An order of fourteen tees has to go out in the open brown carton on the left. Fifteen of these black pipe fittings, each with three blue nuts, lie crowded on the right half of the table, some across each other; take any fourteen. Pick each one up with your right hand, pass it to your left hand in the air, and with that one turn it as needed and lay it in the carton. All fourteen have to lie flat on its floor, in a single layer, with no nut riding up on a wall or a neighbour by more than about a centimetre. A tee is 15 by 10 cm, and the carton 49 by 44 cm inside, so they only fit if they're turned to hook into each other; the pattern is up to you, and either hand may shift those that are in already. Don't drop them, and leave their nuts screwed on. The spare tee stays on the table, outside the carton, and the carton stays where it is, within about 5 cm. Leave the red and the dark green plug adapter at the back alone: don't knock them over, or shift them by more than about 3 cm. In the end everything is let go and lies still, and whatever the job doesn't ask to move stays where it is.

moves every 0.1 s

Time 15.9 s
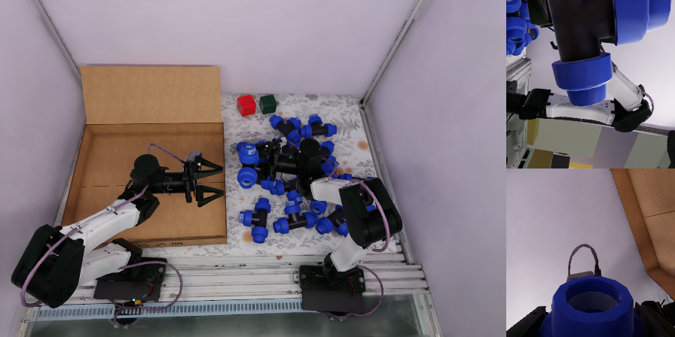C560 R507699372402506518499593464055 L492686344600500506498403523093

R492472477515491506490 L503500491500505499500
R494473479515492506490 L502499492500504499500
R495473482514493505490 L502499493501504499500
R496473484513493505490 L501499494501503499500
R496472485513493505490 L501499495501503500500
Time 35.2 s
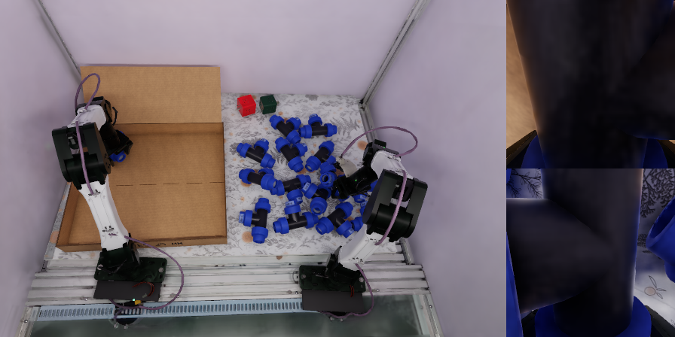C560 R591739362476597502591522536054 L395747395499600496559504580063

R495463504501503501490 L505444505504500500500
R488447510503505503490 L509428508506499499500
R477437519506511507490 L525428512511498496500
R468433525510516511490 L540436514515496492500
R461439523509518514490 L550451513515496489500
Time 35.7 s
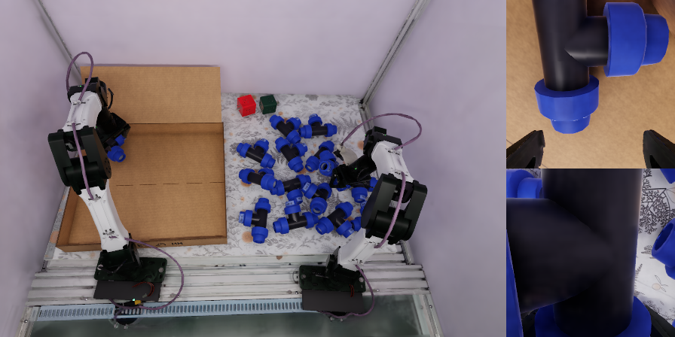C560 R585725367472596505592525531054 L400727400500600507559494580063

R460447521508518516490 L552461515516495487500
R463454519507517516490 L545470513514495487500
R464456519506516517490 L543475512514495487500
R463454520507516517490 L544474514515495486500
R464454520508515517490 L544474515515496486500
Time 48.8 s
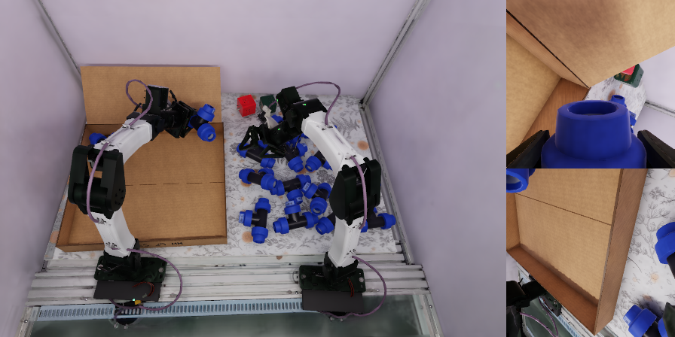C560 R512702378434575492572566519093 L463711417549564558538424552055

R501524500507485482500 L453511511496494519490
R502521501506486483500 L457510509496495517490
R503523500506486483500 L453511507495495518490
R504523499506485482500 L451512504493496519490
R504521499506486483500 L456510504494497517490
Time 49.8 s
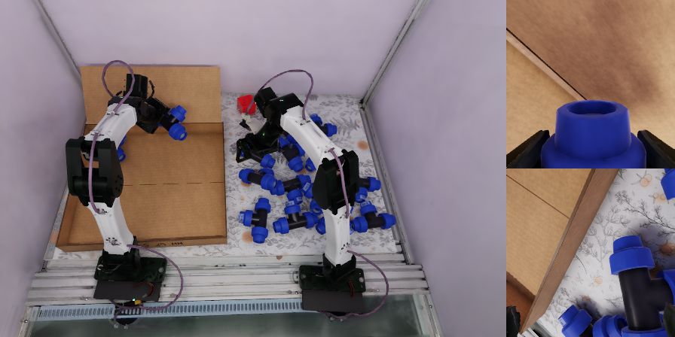C560 R511713380461592489575538554093 L433718421515584552556449566055

R506519497504485484500 L456509490490499516490
R506519498504484483500 L454509488489500517490
R506519499504484483500 L457508486488500516490
R506519499503485484500 L458508486488501515490
R506516497502488486500 L467506488490500512490
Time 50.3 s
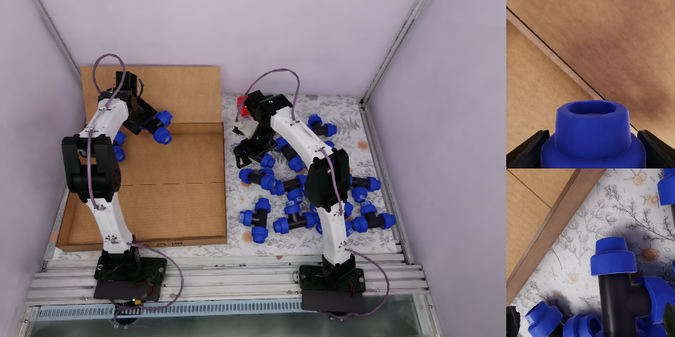C560 R511718381475596490568525568093 L419720418501590544562465571055

R506516497501490488500 L472507488491501510490
R506515497501491489500 L477508489491501509490
R505515498501491489500 L478508490492501508490
R504516497500492489500 L478507491492500507490
R503515496500493490500 L479506491493500506490
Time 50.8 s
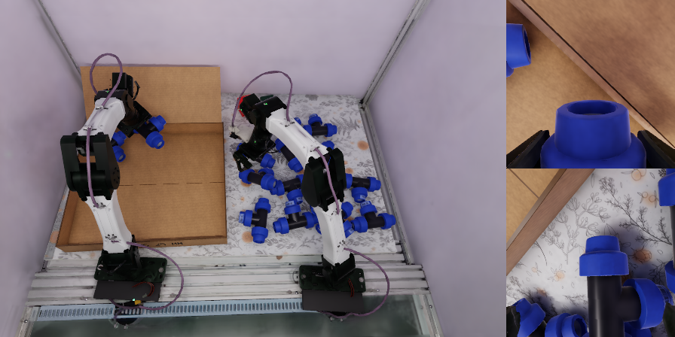C560 R512721381482598491563519575093 L414723415494593537565475572055

R503513497500494491500 L481505492494500506490
R503511498500494491500 L483504492494500505490
R504512497500494491500 L483504492494500505490
R503513497499495491500 L483505492494500505490
R503511497499496492500 L485504493495500504490
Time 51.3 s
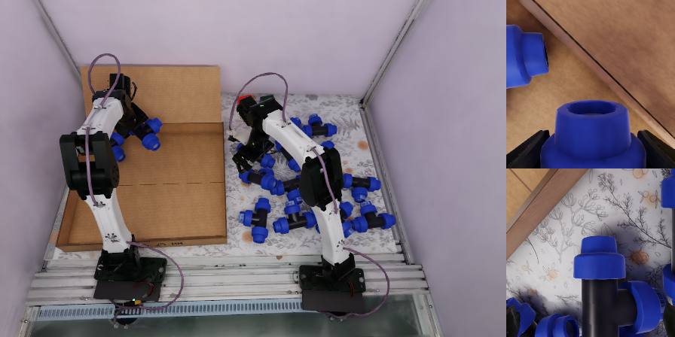C560 R512724381486599491560515578093 L410725414491593535566479573055

R503509496499497493500 L488502494496500504490
R503507497499498494500 L490501494496500503490
R503506497499498494500 L491501494496500502490
R503506497499498494500 L492501494496500502490
R503506497499498494500 L492501494496500502490
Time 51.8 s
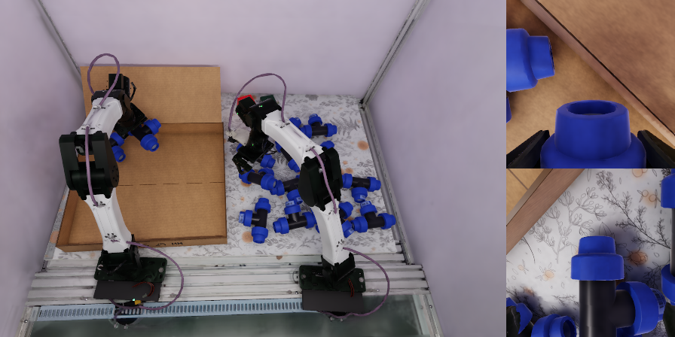C560 R512724381488599492560514579093 L409725414490594533566481573055

R502505497499498495500 L493501495497500502490
R502503497499499497500 L495501497
R502501498 L497500498
R502499499
hold
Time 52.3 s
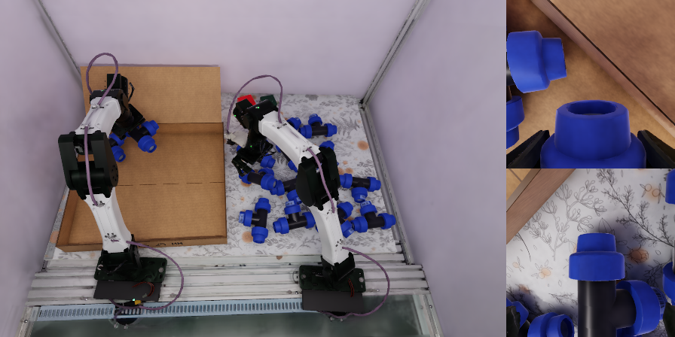C560 R512726380492599491559512580093 L407725413488594531566484573055

hold
hold
hold
R499506502500499500487 L502506503
R498514503500499501487 L503512505502501499490
R498521502500499501490 L503520505
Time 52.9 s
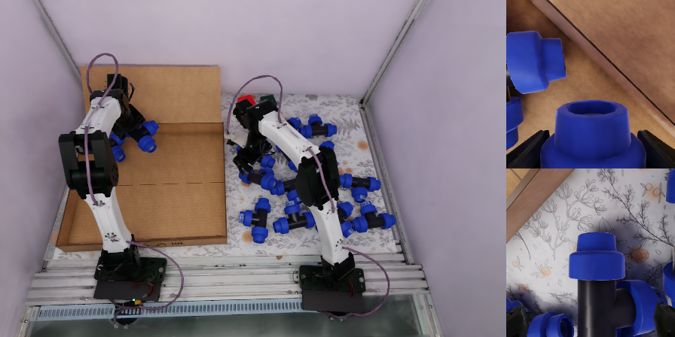C560 R512726380492599491558512580081 L407726413488594531567484573055

R498529500 L503526505
R497534499 L503531502
R496534500 L503534501
R494531501 L503531501
R494529501 L503527501
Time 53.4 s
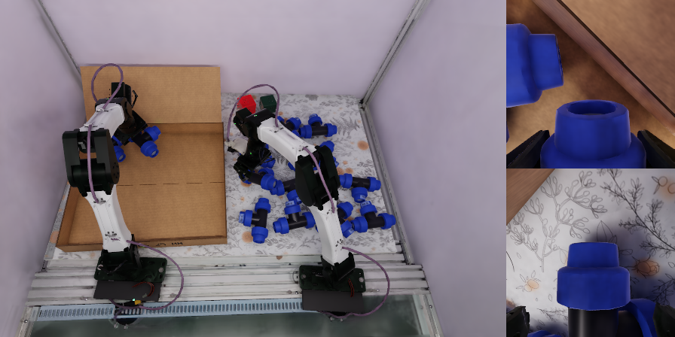C560 R513736379493599490558513580080 L407735413488594531567484573055

R493526500 L503522501
R494520500 L503516501
R495518499 L503514501
R496516498 L503514500
R497517497 L503517498
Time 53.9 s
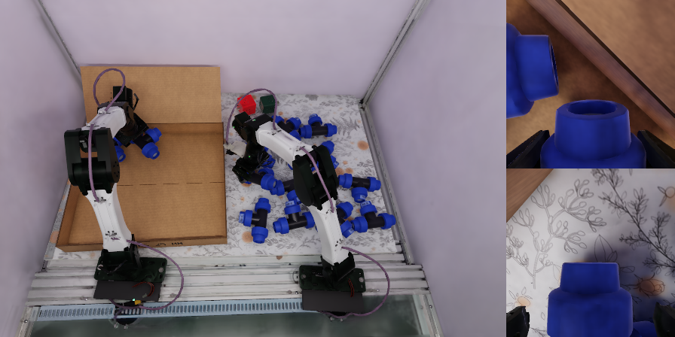C560 R512740380492599491558512581080 L407738415488594533567483573055

R497519496 L504518497
R497519496 L504519496
R497518497 L504516497
R497515497 L504513497
R497511497 L504510497
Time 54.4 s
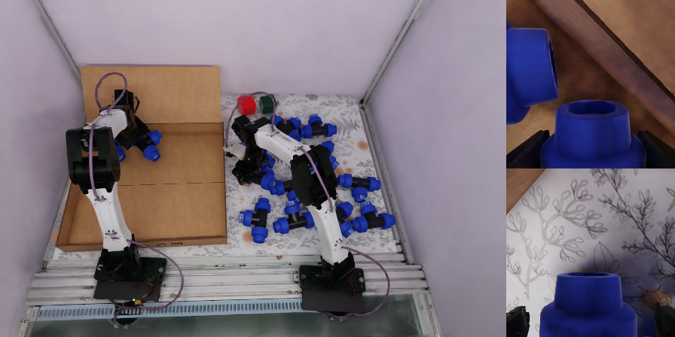C560 R511743380492599491557512581080 L407742414488594533567483573055

R498509496 L504508497
R498509496 L504508497
R499508496 L504508496
R499505498 L504507496
R499502499 L503505498
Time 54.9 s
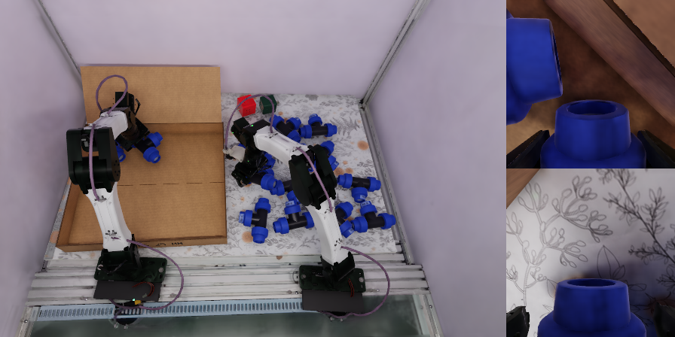C560 R511746379492599490557512581080 L407744413488594532567483573055

L502501500
L502500501
hold
hold
R500500500500500500461 L501500500499500500514
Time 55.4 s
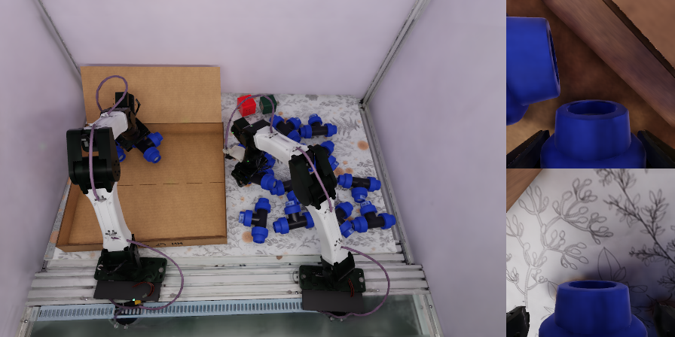C560 R511746379492599490558513581074 L407744414489594533567483572056

R500500500500500500461 L501500500499500500508
R500500500500500499474 L501500500499500500506
R500500500500500499486
R500500500500500500486
R500500500500500500486
hold
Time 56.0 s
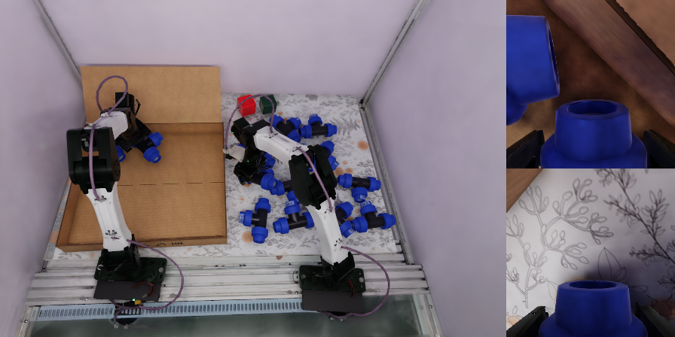C560 R511746379492599490558513581055 L408744414489594533567483572063

R500489500 L501486495
R500479500 L503472490
R500464501 L508454485502500499500
R499451501 L513436483504500498500
R497442504502504504490 L526425487510502495500
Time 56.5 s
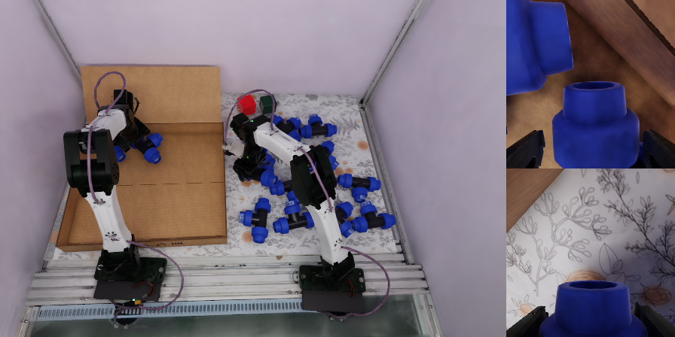C560 R510740380491599491558513581055 L409736410490595531567484572063

R496439506503509507490 L537424492513504491500
R495445507504513511490 L544437494514505488500
R494449509505516513490 L545450494513505487500
R495452512506516515490 L540460494511505487500
R494452515507517516490 L540465492511505487500
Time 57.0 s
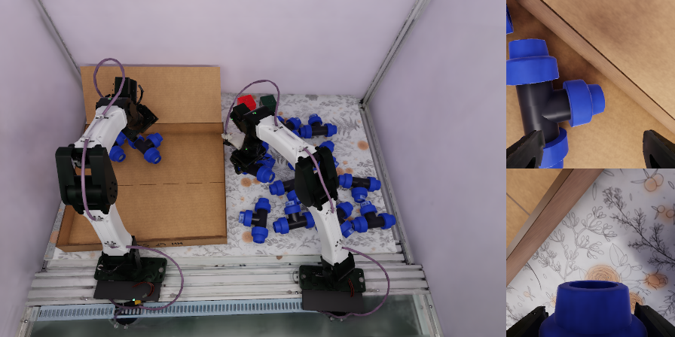C560 R507730381483598492567517573055 L423717410503589545569466564063

R494454518508517518490 L541467491511506486500
R494458519508517518490 L540469491511506486500
R493459519508517519490 L542466492513507485500
R491458521508517520490 L543465493514507484500
R491457521509515519490 L541467492514507485500
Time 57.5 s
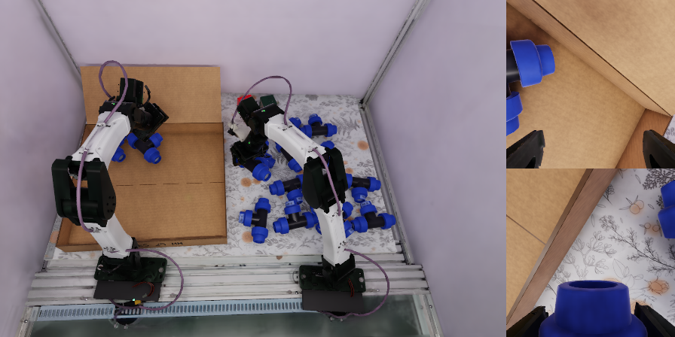C560 R505725385469595499576526559055 L437708406519583552567450555063

R491455523509515521490 L544466491514508484500
R491453523509516522490 L545466490515509483500
R492454522509515521490 L541469490514509484500
R492451522509515523490 L542469488514510483500
R491449523510514524490 L543468487514511483500
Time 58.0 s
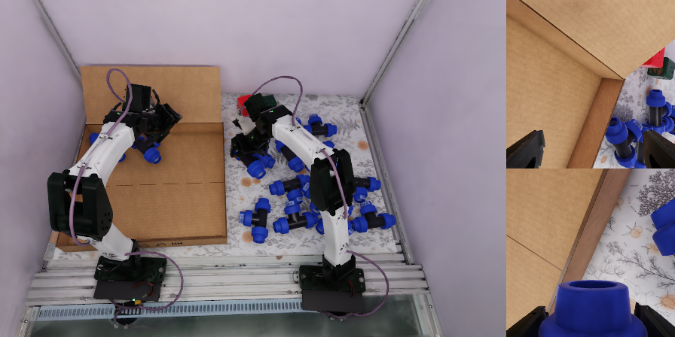C560 R502720389455589507581538546055 L451701402537573558563435542063

R491450521510513523490 L539470487513510484500
R492447523510513525490 L541469484513512483500
R492445523510513526490 L541469481513513483500
R493447521510511524490 L536472482512512484500
R495443521510511526490 L538472478512513484500
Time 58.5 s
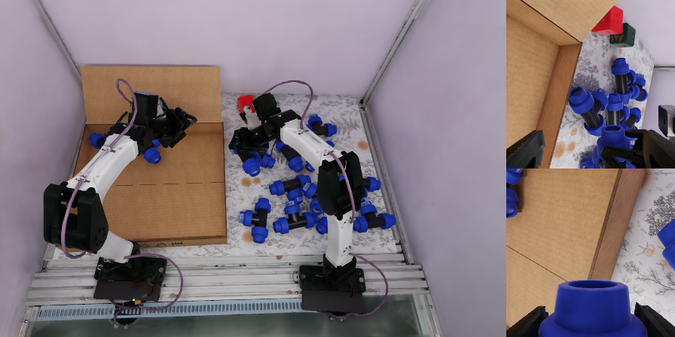C560 R501716393441579515579552533055 L465696397555560558556422528063

R495441520510510528490 L539472475512514483500
R495443517510509526490 L534475477511513484500
R497439517511508527490 L535475473512515484500
R497436516511508529490 L535474471512515483500
R498438514511507526490 L531477472511514485500
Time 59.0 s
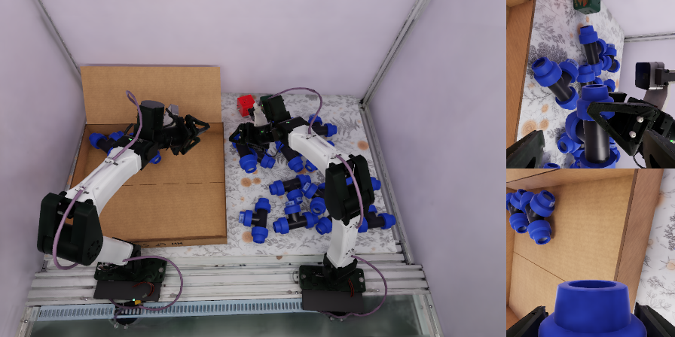C560 R500711395428566523570568522055 L477693388571547552547413515063

R500436510511506528490 L532477467511516484500
R501434509512505529490 L531477466512517484500
R502437506512504527490 L527480467511515485500
R504436503512503528490 L528482463511516485500
R504435500513502528490 L525481463511516485500
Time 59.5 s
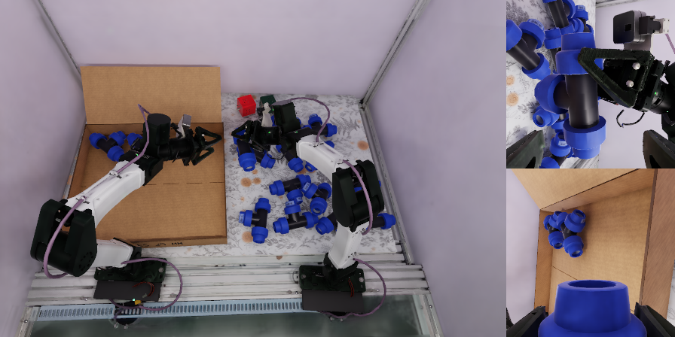C560 R501706395418550528555583514055 L487692377584534541536407503063

R506436497513501528490 L523483463510516486500
R505437495513499525490 L520484466510514487500
R504439495514498523490 L517484472509512489500
R503442494514498520490 L514486475509510490500
R504446493514498517490 L511486479508509491500
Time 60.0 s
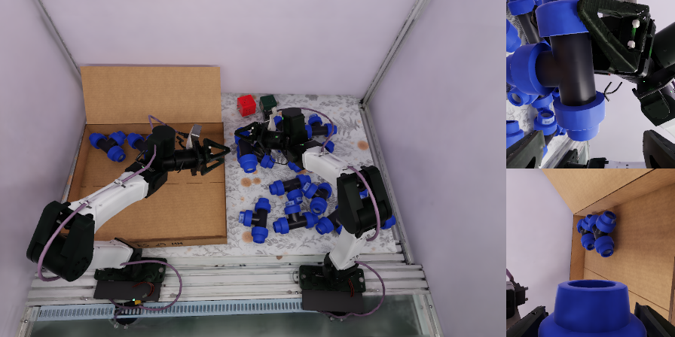C560 R502701392410533529538592511055 L494692368592524531527404494063

R504449494514499515490 L509488481507507492500
R505450496515499513490 L507489483506506493500
R506452496515499512490 L507490484506506494500
R506454496514499511490 L506491484506506494500
R507455496514499511490 L506492484505506494500
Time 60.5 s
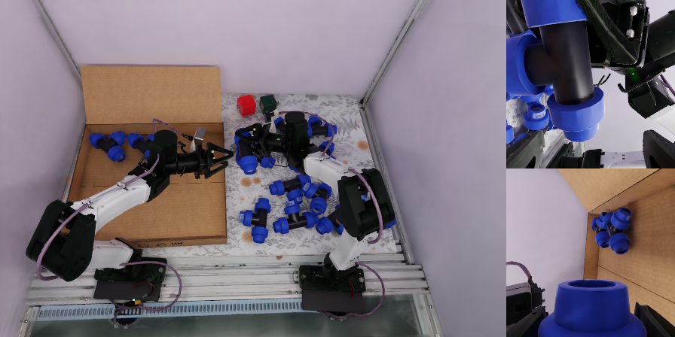C560 R502698389408526529530595511055 L497691365595519527522403490063

R506457497514499510490 L505493485505505495500
R506458499514500509490 L503493488504504496500
R506459500514500508490 L501494491504503497500
R506459501514500507490 L500494492503502497500
R506460501514500506490 L500495492503502497500
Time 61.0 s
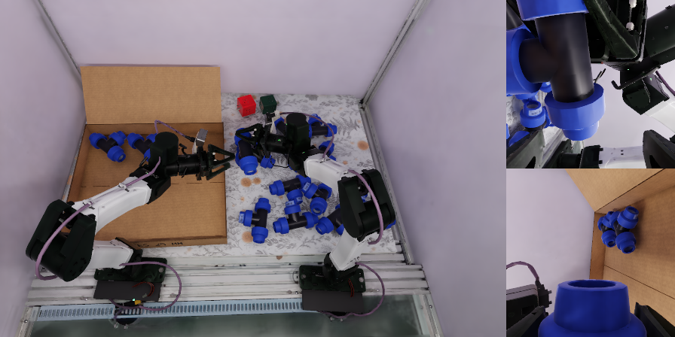C560 R502697389407523528527596511055 L498691364595517525521403489063

R507461501514500506490 L500495492503502497500
R506464501513500505490 L500494493503502497500
R503473500510500504490 L500493495503502498500
R500486500506500502490 L500494497502501498500
R499498502 L500497499
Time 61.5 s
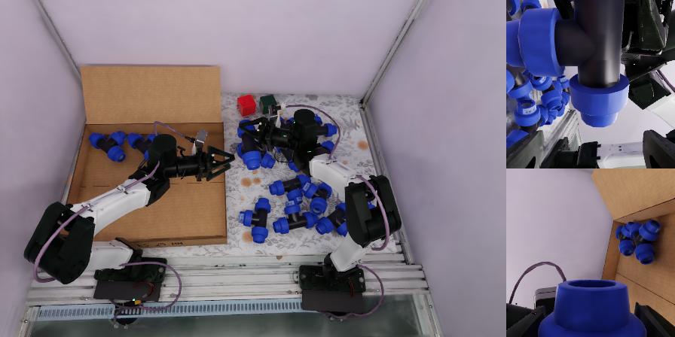C560 R504686389406514531521595523055 L498689362596514523518403485063

R500504503
R500505502 L500502500
R499505502 L500503500
R499505502 L500502500
R500505502 L499502501
R500505502
R500505502
R500505502
R500504502
R500504502 L502498500500501501530
R500504502 L504495500500502500530
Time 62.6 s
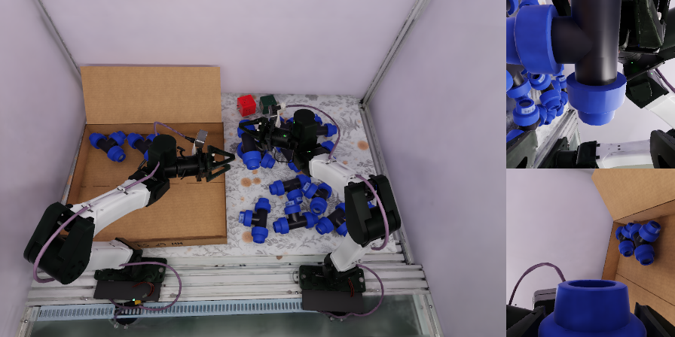C560 R504687389406514531522595523055 L498689361596514523518403486081

R500502501 L512496501500502500521
L520496504
L527497506
L529497512
L527495515503497499500
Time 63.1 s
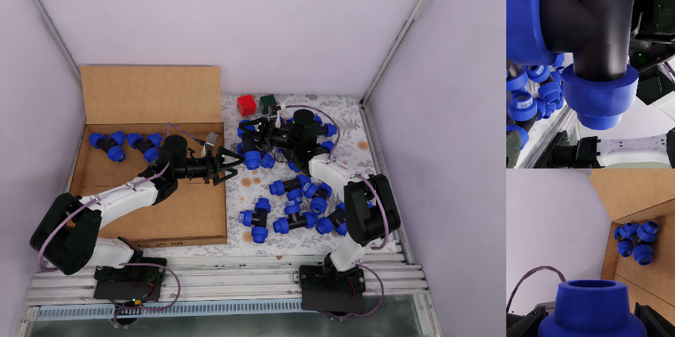C560 R504688389406515531522595522055 L504691360597516518518402487092

L524492516504497499500
L520491515504496498500
L514491513504496498500
L512492512503497498500
L512492512503497498500
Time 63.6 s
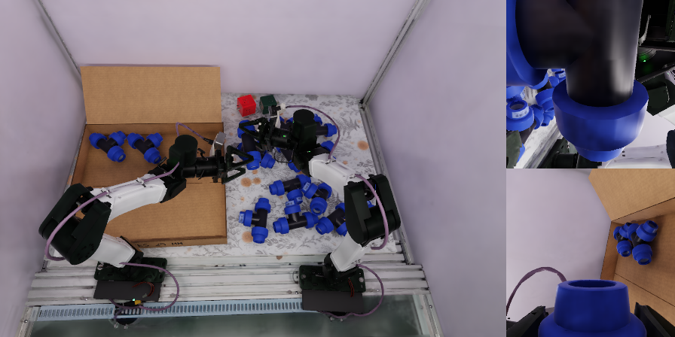C560 R504688389406515531522595521055 L510692362597516519519403487092

L513492512503497498500
L514492511503498498500
L514492511503498498500
L512491511503498498500
L509491510503498498500
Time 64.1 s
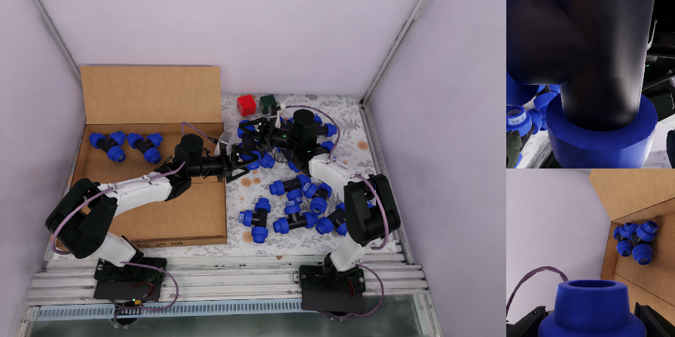C560 R504688389406515531522595521055 L513692363597516519519403487092

L507491509503498498500
L506491509503498498500
L505491509502498498500
L505492509502498498500
L504493507502498499500
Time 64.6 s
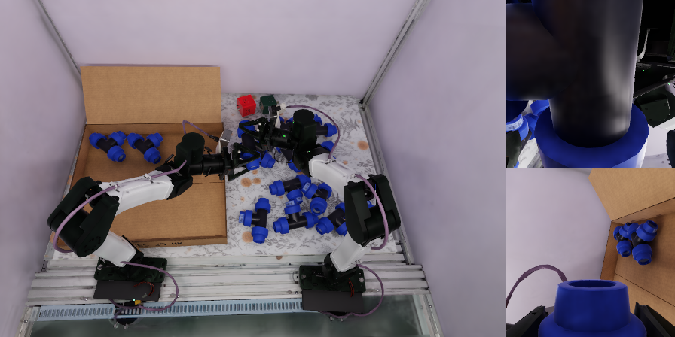C560 R504688389406515531522595521055 L514691364597515520518403486092

L503496504
L501498502
hold
hold
hold
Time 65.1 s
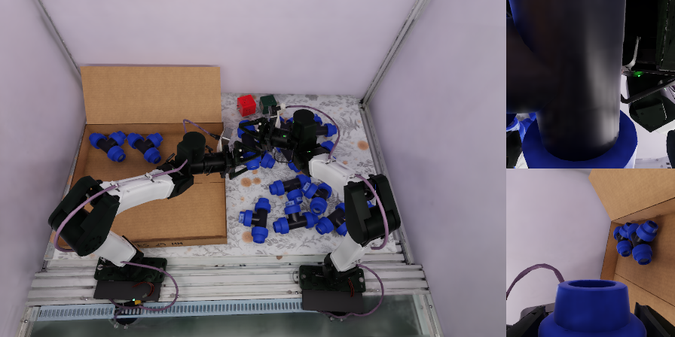C560 R504688389406515531522595521055 L515690365597514522518403485092

L500501500500500500460
L500501500500500500460
L500501500500500500460
L500497499501501499485
L499497499501501499486
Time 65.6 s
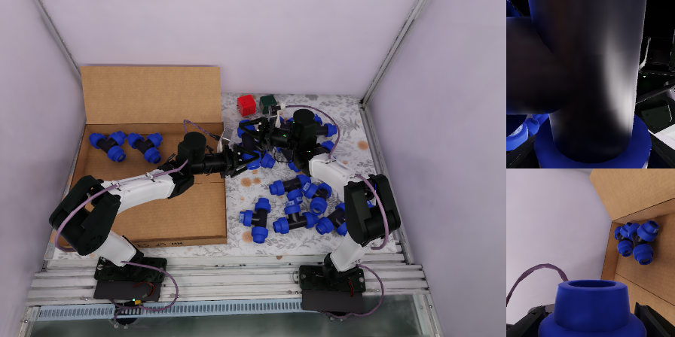C560 R504687389406515531522595522055 L515691365596515522518403486055

L500497499501501499486
L500497498
L500497498
L500497498
L500498499
L500497498
L500498498
L500498498
L500498498
L500498498
L500498498
L500498498
L500498498
L500498498
L500498498
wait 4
R500502500500500500539
R500502500500500500539
R500502500500500500532
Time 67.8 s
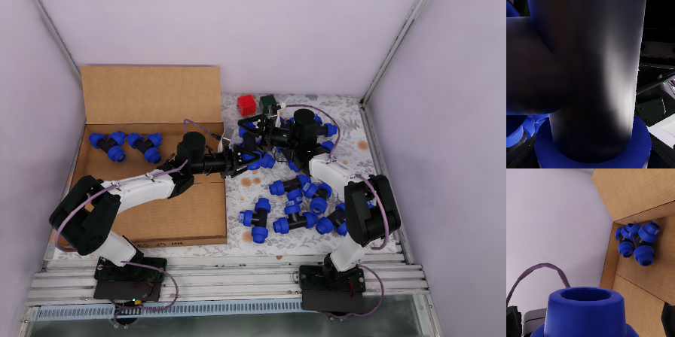C560 R504687389406514531522595523092 L515689364597513518516403484055

R500503500 L499503504499497502490
R500503500 L498504505499496502490
R500503500 L498504505499496502490
R500503500 L498504505499496502490
R512502496 L485506509499496502490
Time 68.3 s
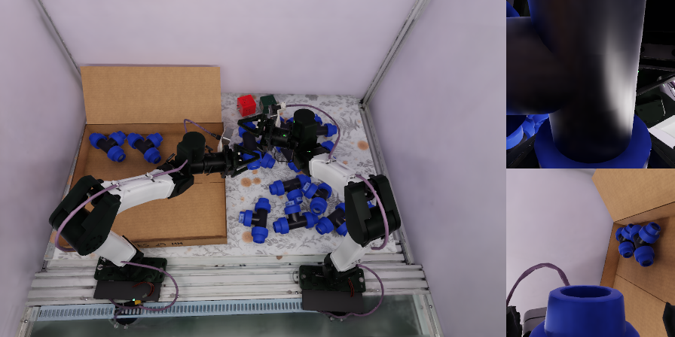C560 R504687389406514531522595523092 L515689364597513520516403484055

R524500492 L471507513499497502490
R528504490495501498500 L464506522498495504490
R527506488492502496500 L462504530497493505490
R519509487490501495500 L469502529497493506490
R508519487486501492500 L473500529496493508490
